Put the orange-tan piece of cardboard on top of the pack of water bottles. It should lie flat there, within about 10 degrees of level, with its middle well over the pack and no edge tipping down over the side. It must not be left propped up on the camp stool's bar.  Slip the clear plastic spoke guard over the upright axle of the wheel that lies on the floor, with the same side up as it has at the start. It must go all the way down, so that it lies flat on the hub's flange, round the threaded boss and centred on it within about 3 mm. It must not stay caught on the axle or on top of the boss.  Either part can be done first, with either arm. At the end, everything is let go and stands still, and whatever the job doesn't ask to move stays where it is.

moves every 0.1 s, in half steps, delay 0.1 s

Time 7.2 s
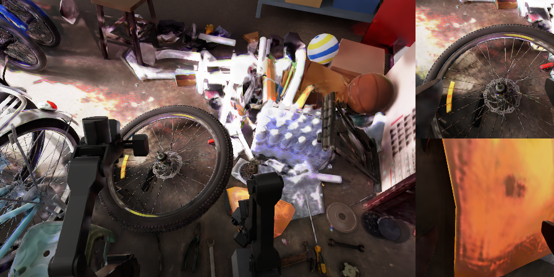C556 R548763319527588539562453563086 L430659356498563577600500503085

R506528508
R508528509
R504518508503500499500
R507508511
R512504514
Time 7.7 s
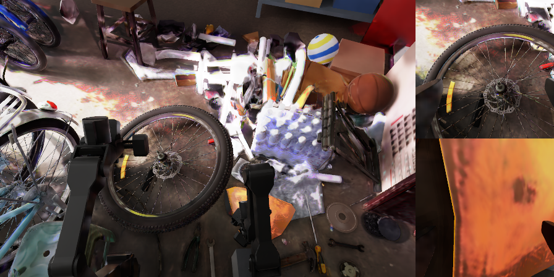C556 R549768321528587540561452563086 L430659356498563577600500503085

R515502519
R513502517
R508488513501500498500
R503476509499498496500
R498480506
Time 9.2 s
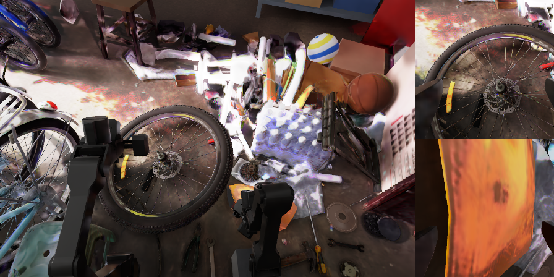C556 R552755328534585541550447568086 L430659356498563577600500503085

R501478517500494494500
R500474519500492494500
R501474517500492494500
R500480515501494496500
R503480518501494496500
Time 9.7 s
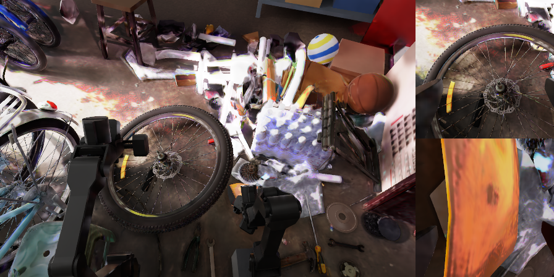C556 R553750331535583542544445571086 L430659356498563577600500503085

R501478521501492496500
R501476523499492496500
R501476523499492496500
R503482516499494496500
R503482518501492496500
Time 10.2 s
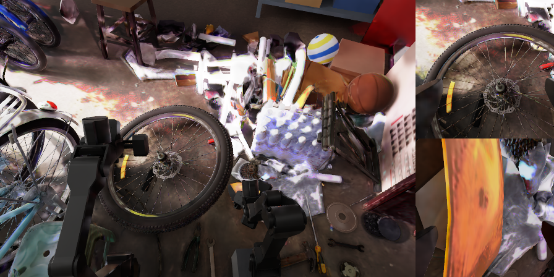C556 R553745336536582544538444574086 L430659356498563577600500503085

R501482521501492498500
R502478528501490498500
R500484521499492497500
R498490512
R499496504
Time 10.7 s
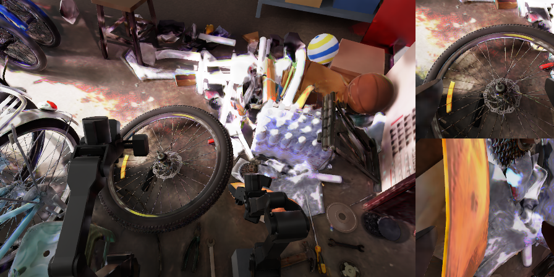C556 R553742341534582546531444577086 L430659356498563577600500503085

hold
hold
hold
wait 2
R499500502500500500460
R500500500500500500460
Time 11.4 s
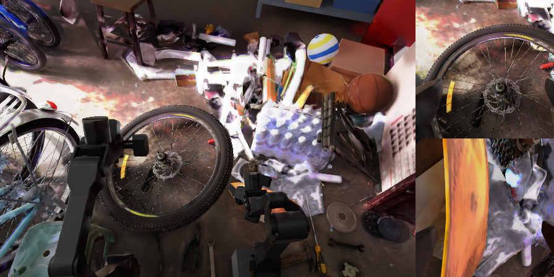C556 R553741341534582546531444577072 L430659356498563577600500503085

R500500500500500500460
R501502498500500500474
R500502500500500500495
hold
hold
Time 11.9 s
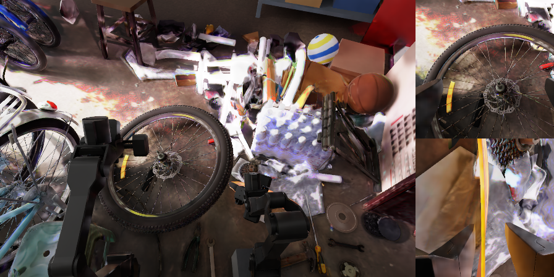C556 R553741341534582546531443577024 L430659356498563577600500503085

hold
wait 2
R503506503
R506510508
R505512510
R505512510
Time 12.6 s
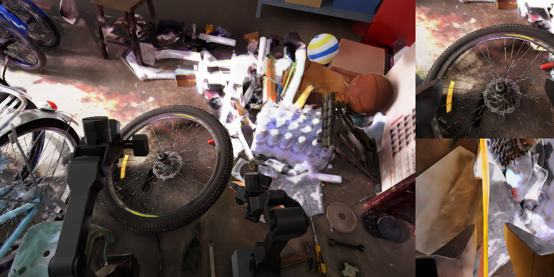C556 R554743342534582546531444577023 L430659356498563577600500503085

R504512508
R503506505500500500477
R499500502500500500477
R499498502500500500490
R499498502
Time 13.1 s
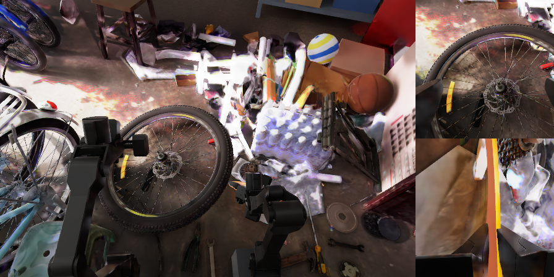C556 R555745343534582546531444577004 L430659356498563577600500503085

R500500500
hold
R505490497
R508480496
R512474495
R510474495
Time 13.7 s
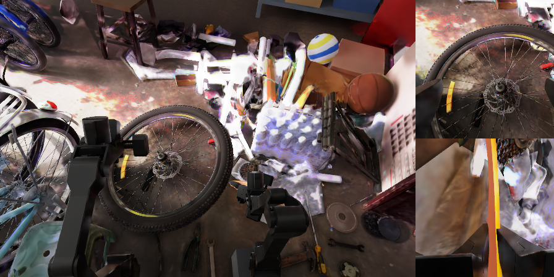C556 R556742342534582546531444577004 L430659356498563577600500503085

R508482496
R503492497
hold
hold
hold
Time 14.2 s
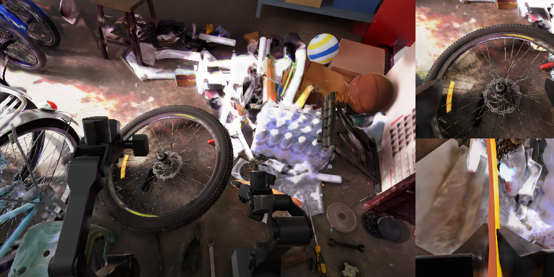C556 R557739342534582546531444576004 L430659356498563577600500503085

R504482520514506502497
R515432566544520508497
R528362608581534518497
R540302622605540526497
R546274599610536529496
R541288562598526527497
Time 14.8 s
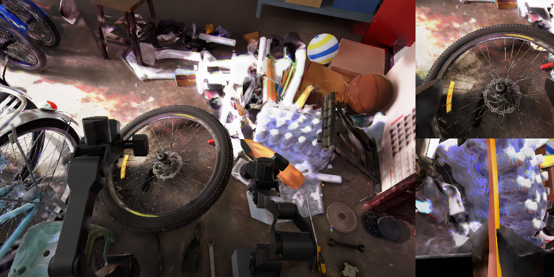C556 R564704365542544580555418516004 L430659356498563577600500503085

R527356528565516519497
R510440507527506509497
R502490501
hold
hold
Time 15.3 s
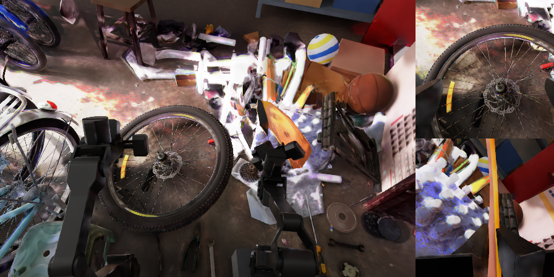C556 R568686369545524586562422489004 L430659356498563577600500503085

hold
R501500504
R503500518499496496497
R505502535501492492497
R511500552502488488497
R515506566499486485497
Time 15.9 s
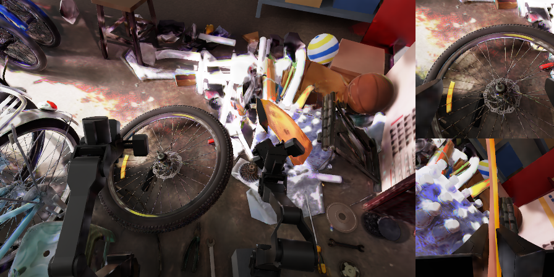C556 R569687375542521588559420491004 L430659356498563577600500503085

R520512574500484481497
R525520579501482477497
R529528581502480473497
R533536580503478472497
R536548572503480470497
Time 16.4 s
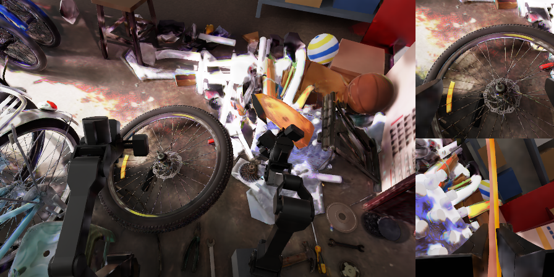C556 R575693392532515594545411499004 L430659356498563577600500503085

R539556563503480470497
R536562552503482470497
R535564541503484470497
R533564529505486472497
R527558521504486474497
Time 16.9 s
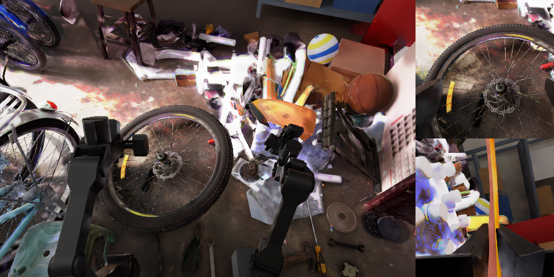C556 R584708405519506598521402502004 L430659356498563577600500503085

R521552513505490478497
R515538507504492482497
R508522502503496490497
R502510501
hold
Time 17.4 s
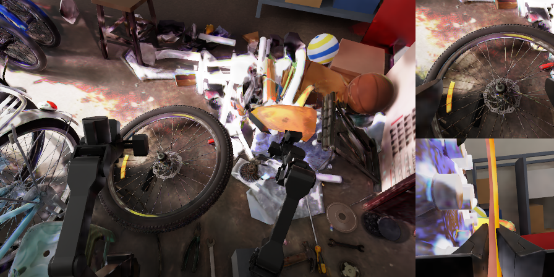C556 R588718407511501599507400500004 L430659356498563577600500503085

hold
hold
hold
R499498502500500500527
R500500500498500499527
R497498489498500499522
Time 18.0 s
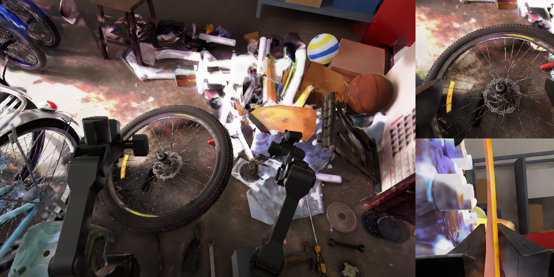C556 R588718408511500599507400500019 L430659356498563577600500503085

R497504476496500501500
R498504472494500500500
R497502482
R497498484496498501500
R497498482494500500500
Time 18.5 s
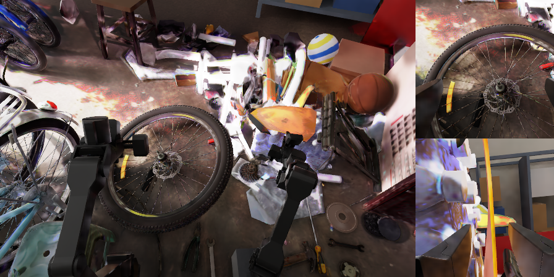C556 R587718403511504599508400503031 L430659356498563577600500503085

R499502479494500500500
R500500481494500500500
R497500484
R499500491
R498494487492502499500
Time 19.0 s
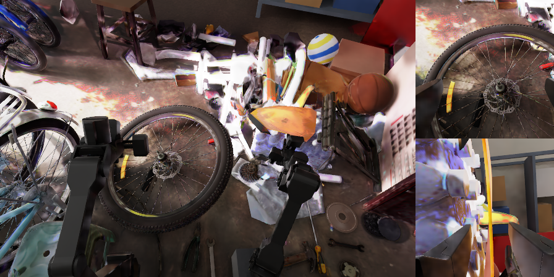C556 R587718399511508599509401507031 L430659356498563577600500503085

R498484480487504500500
R497488484489504501500
R499488485489504501500
R500484479487504500500
R499488483489502501500
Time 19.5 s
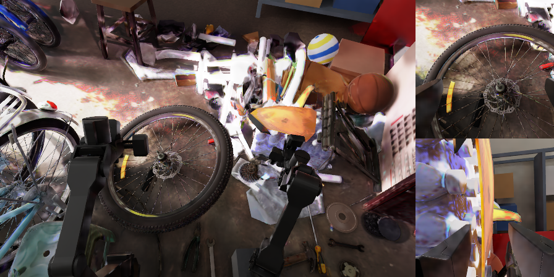C556 R586715395513516598509402515031 L430659356498563577600500503085

R500498494
R501500498
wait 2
R503504497499502502500
R514508494498506508500
R533518488497512516500
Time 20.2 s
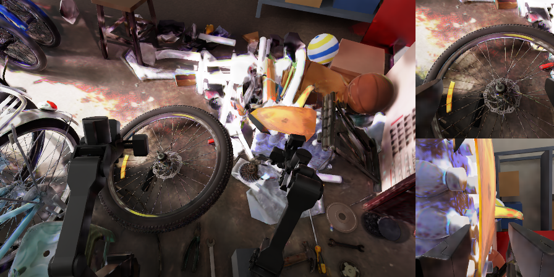C556 R586714393515520597511402519031 L430659356498563577600500503085

R550528481494518525500
R564536472493524534500
R574542465493530540500
R584550456495536547500
R589556445496542551500
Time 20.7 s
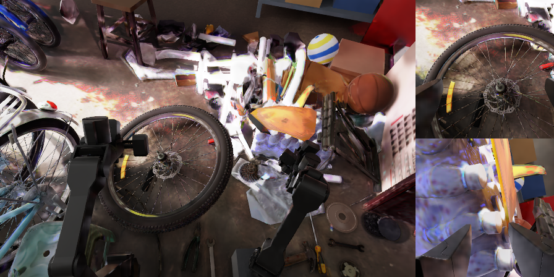C556 R603724385529532590544412517031 L430659356498563577600500503085

R593560433497546554500
R592566424499550556500
R593566414502554558500
R588566409505558556500
R583566399506560554500
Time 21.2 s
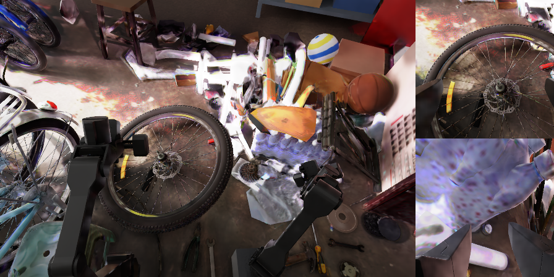C556 R624738368546549574579440491031 L430659356498563577600500503085

R574564396508562553500
R563562394509562549500
R556558392511564545500
R546554395511562544500
R538550401511558537500
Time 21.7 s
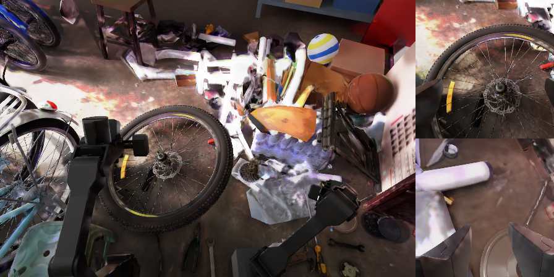C556 R641754338556569546576481438031 L430659356498563577600500503085

R530544407510554533500
R521540416510550528500
R516530430510544522500
R510526442507534517500
R505518458504524514500
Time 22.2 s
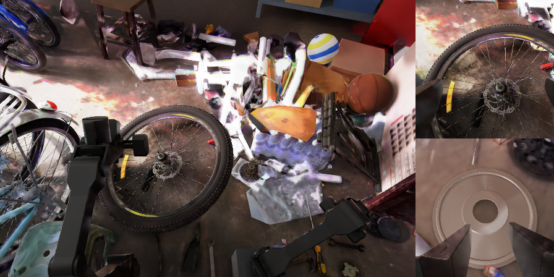C556 R645763320555578530548500412031 L430659356498563577600500503085

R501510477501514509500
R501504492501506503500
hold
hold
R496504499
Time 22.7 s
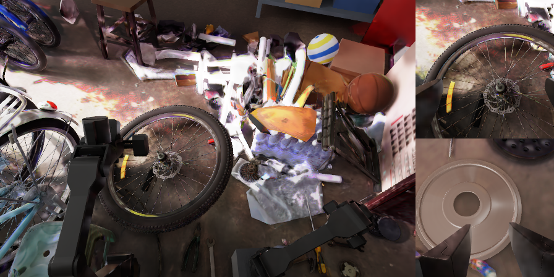C556 R646764316554580526540503409031 L430659356498563577600500503085

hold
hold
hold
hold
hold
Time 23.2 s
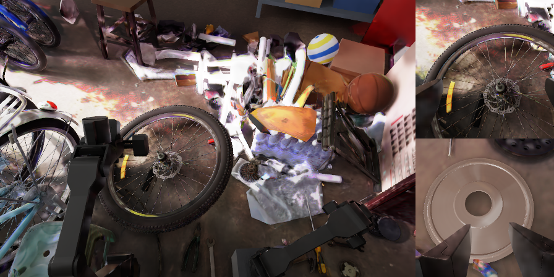C556 R646765316554580526540503409031 L430659356498563577600500503085

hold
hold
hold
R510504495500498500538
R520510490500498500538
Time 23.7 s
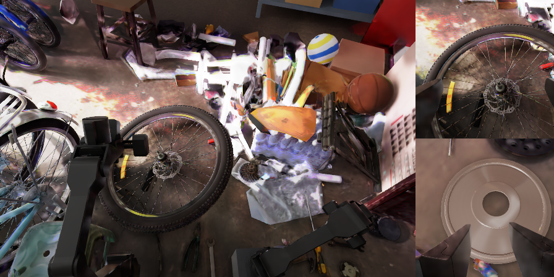C556 R646765316553580526540503409044 L430659356498563577600500503085

R525508487500498500525
R524508491
R526508490500498500500
R527510488
R518506491
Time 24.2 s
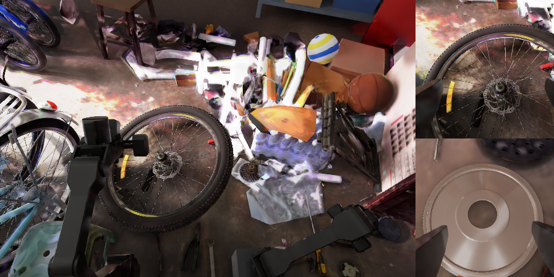C556 R651768313553580527542503409070 L430659356498563577600500503085

R518506491500498500500
R521506492500496500500
R526510490
R517506493
R515508492500496500500
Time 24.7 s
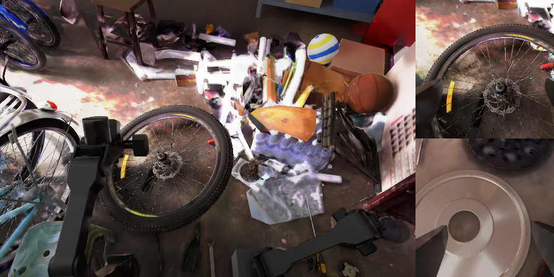C556 R656770310552581528543504410070 L430659356498563577600500503085

R519508493
R523508488
R518506491
R510510495
R508514496500498500500
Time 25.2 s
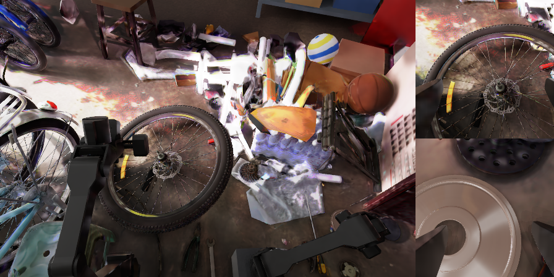C556 R660772309552580529544504410070 L430659356498563577600500503085

R504516499
R504510499
R502508501
R502510501
R502508501
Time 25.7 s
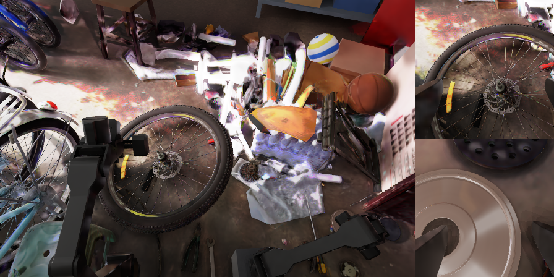C556 R661776308551581530545504411070 L430659356498563577600500503085

R504502501
hold
R502500501499500497475
R500500500501500498475
R498500499500500500489
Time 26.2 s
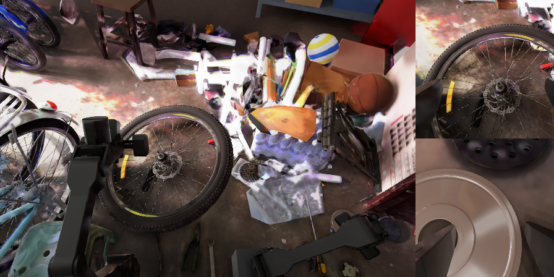C556 R661776308552580530545504411052 L430659356498563577600500503085

hold
hold
hold
R501490498
R500480500
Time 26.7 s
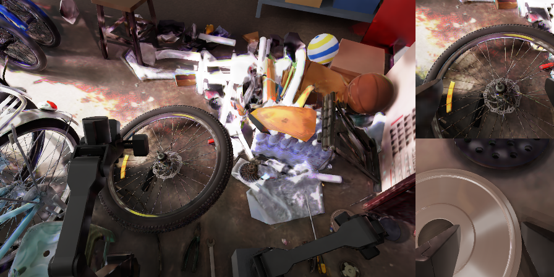C556 R661776308552580530545504411049 L430659356498563577600500503085

R500472500
R503468499
R503478499
R500492500
hold
